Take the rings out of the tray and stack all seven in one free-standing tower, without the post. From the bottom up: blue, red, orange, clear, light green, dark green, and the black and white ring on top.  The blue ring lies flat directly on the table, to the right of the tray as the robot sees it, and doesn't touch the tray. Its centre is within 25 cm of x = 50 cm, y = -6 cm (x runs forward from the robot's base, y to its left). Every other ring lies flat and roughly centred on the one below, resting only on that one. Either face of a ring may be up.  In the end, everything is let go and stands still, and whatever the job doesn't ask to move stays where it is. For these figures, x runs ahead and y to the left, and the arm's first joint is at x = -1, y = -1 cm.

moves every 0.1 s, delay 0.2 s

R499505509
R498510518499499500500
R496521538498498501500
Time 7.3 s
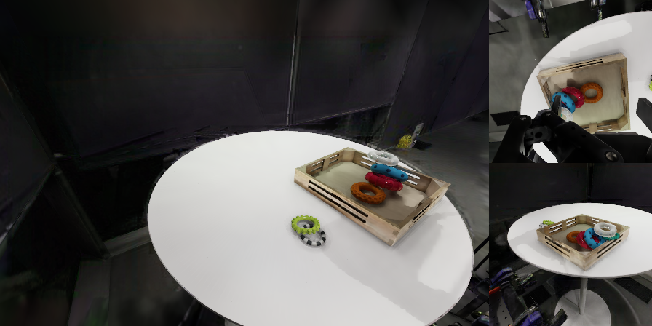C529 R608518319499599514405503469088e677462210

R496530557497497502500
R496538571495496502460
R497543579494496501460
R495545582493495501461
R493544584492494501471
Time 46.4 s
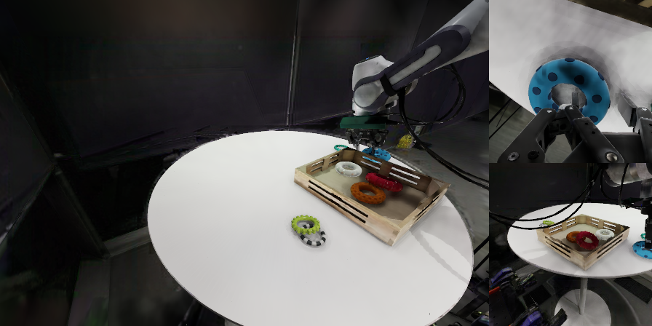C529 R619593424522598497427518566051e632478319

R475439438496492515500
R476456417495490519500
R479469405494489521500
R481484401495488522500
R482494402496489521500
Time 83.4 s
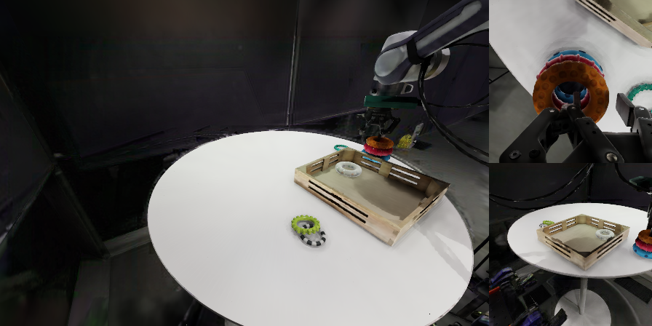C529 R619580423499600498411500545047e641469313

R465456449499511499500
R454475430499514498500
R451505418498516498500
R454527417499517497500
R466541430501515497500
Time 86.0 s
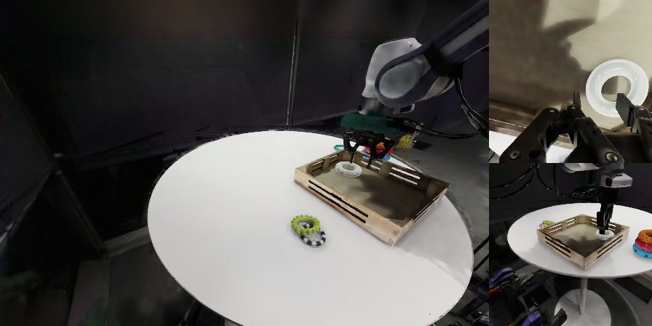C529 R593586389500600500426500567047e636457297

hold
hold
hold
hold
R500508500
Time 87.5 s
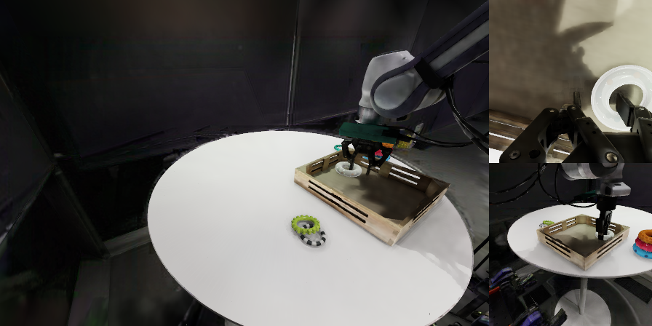C529 R594593388501600497426503567047e634460300

R498502505503500502500
R498501504503500502500
R498501504502500502500
R499501502
hold
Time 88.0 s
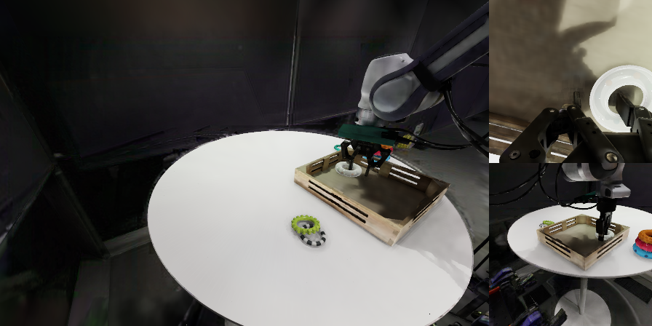C529 R593594389501600498426502567047e633460301

hold
hold
R501501498
R501500498
R501500498
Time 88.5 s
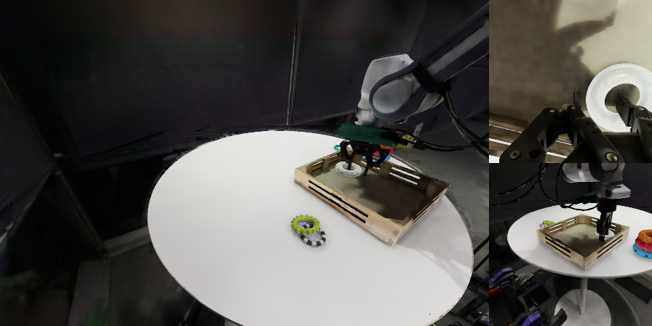C529 R593594390500600499426501567047e633461301

R500499498
R499499498
R499499498
R499499498
R499498499500499500460
R499498499500499500460
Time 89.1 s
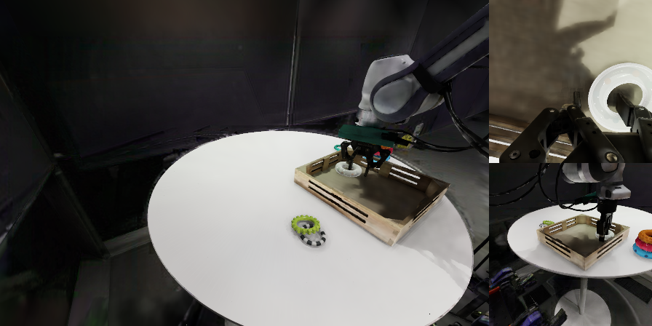C529 R593595389500600499426501567047e633461301

R499498499500499500460
R499498499500499500468
R499498499500499500477
R499498499500500500478
R500498499500500500478
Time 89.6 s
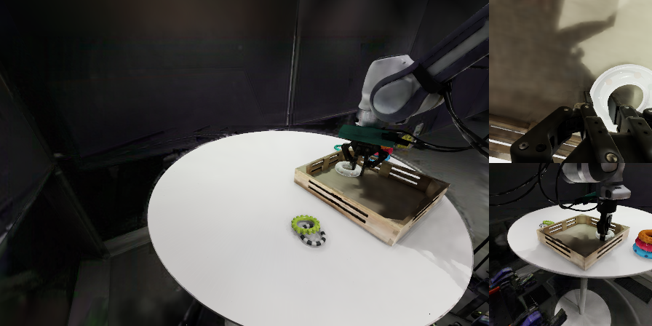C529 R593595389500600499425501567023e633461301

hold
hold
hold
hold
R501491499
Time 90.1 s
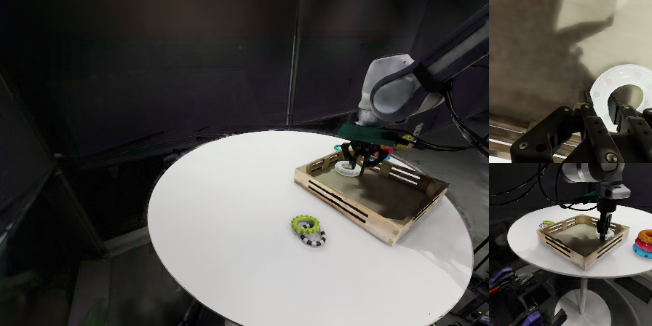C529 R593594389500600499425500566023e634460301

R501481500
R501460499
R501443498
R515434506
R529432516
R549447530
R563463541
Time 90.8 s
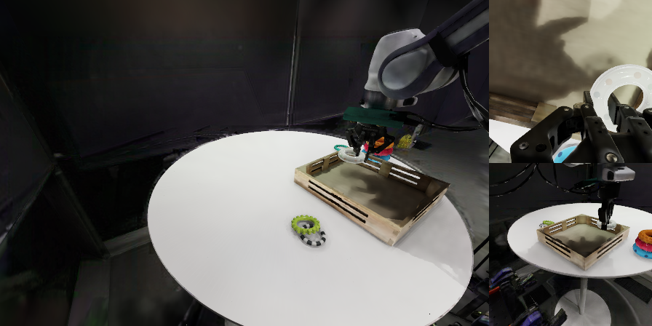C529 R594579390499600501425499567023e638456295

R571481547
R572493550
R563505548497500499490
R554514546497500499490
R535522537497500499490
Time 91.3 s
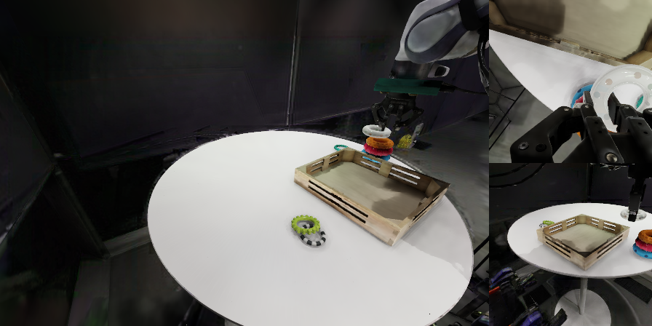C529 R619565403499600502426498567023e645453293

R521526529497500499490
R507520520497499499490
R500513516
R498507514
R498503512
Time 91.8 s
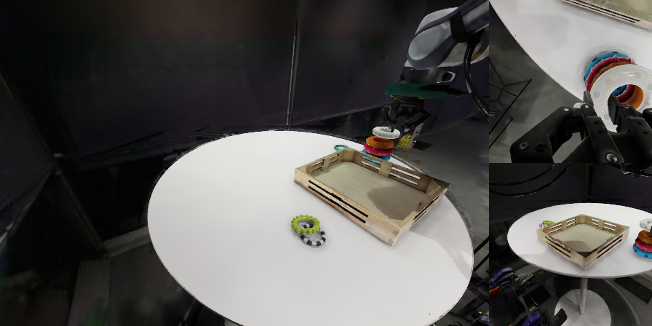C529 R632570411499600500426499567023e646457301

R499503511
R499503510
R499504508
R500503506
R501502504
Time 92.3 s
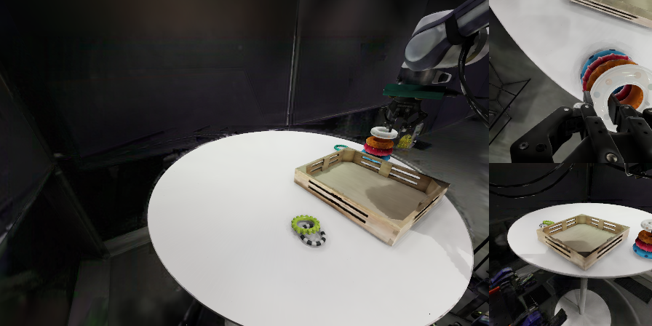C529 R631571413499600500425499566023e646459302

hold
hold
R500498498
R500498498
R500499498
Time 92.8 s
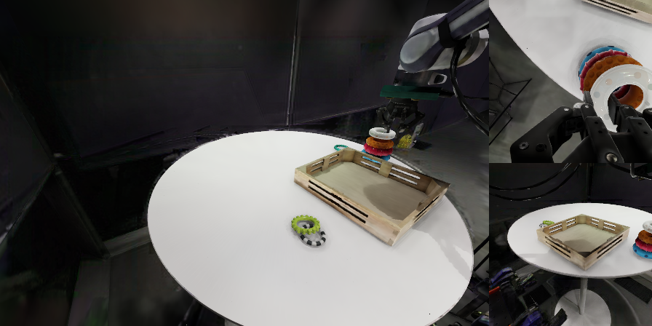C529 R631572415500600498425501566023e645460305

R500499498
R500499498
R500499498
R500499498
R500499498
R500502498
R501505498
R501508498501500499490
R501511498
R501511499
R501510500
R501508502
R501507503
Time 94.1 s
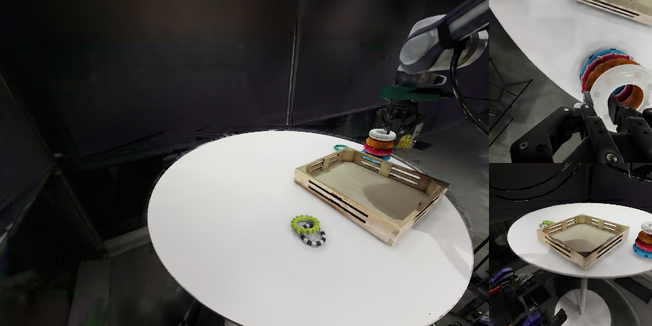C529 R631573413500600497425502566023e645460305

R501507504
R501507504
R501506503
R501504502
R501502502
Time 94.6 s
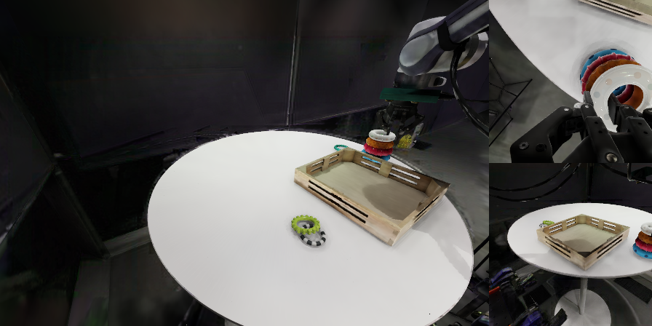C529 R631574414500600498425501566023e645460305

hold
R502499501
hold
hold
hold
hold
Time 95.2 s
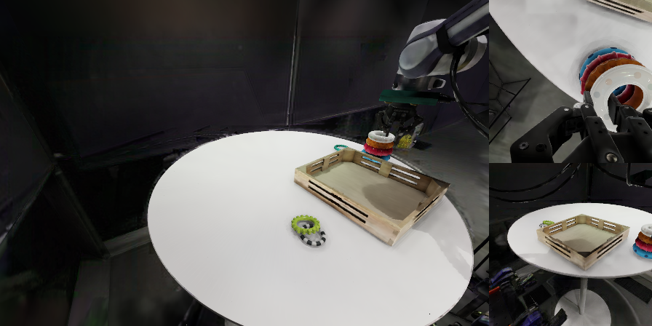C529 R631575414500600499425500566023e645461305

hold
hold
R499499500500501500522
R499499500500501500522
R499499500500500500522
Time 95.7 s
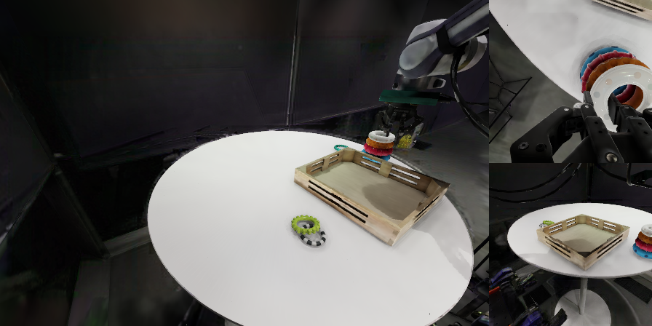C529 R632575414501600499425501566023e645461305

R499499500500500500513
hold
hold
hold
hold
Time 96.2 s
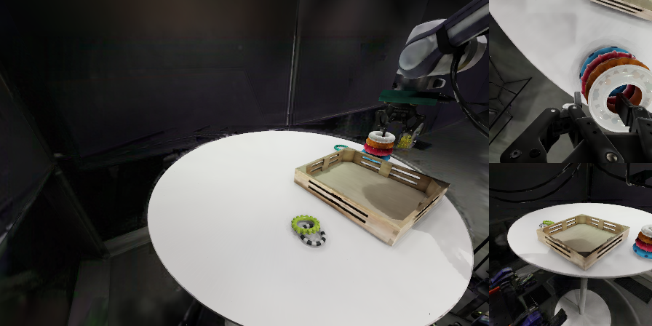C529 R632575414501600499425501567045e645461305

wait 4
R500488500
R500477500
R489461491499498500500
R479450481497495500500
R459457465495491500540
R445468453494487500540
R436484445494483500539
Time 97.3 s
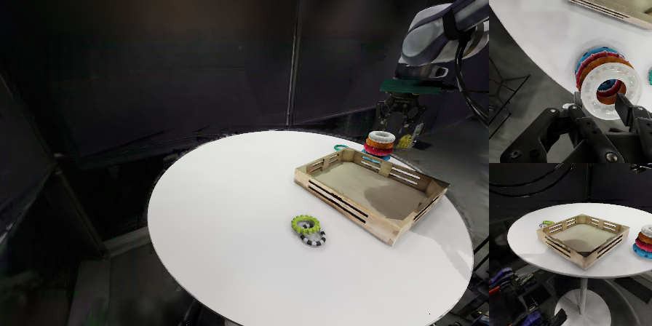C529 R628565414501600500424500565047e644458301

R434496440493481500529
R437504437492479500520
R440506437492477501510
R442507439492475501500
R443508439492473501500
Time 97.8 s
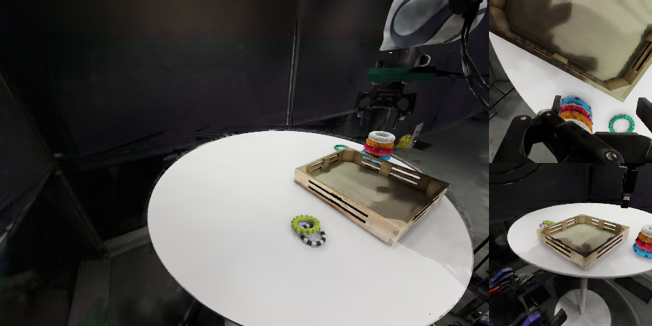C529 R604558399500600496413502550087e642454293

R442509439491472501500
R442511440491472501500
R442513441491472502500
R441515442490472502500
R441520443490472502500
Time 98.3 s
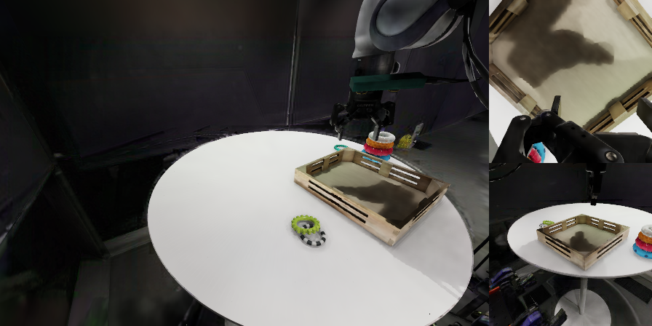C529 R577561376503599488402505517088e636453289

R440523444490473502500
R439528446489474502500
R438530448489475502500
R439534450490477502500
R440538452490478502500
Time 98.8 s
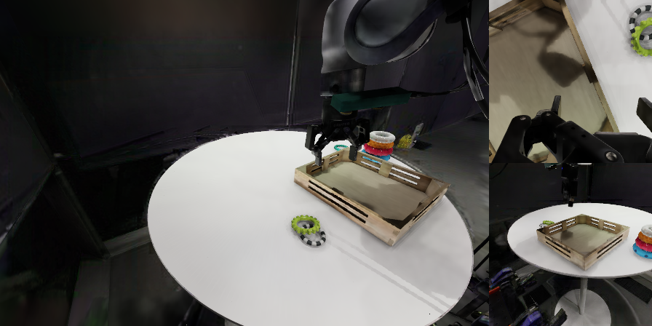C529 R554568354508598483401505484088e629455288

R450543458491482502500
R458547465493484502500
R472544478495489502500
R483538488496492502500
R490525497497494502500
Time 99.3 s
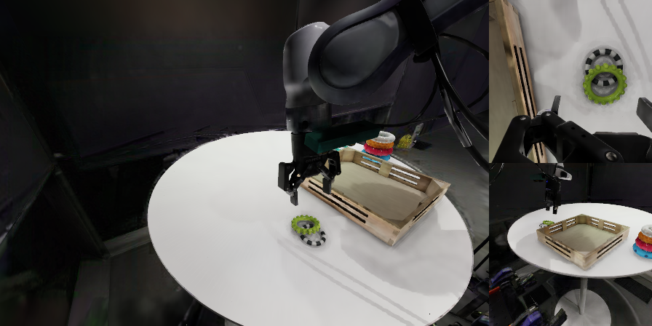C529 R536581335512597477407503462088e619461292

R493513502498496502500
R494505504498497502500
R495502503498497502500
R495502503498497502500
R496503502498497502500
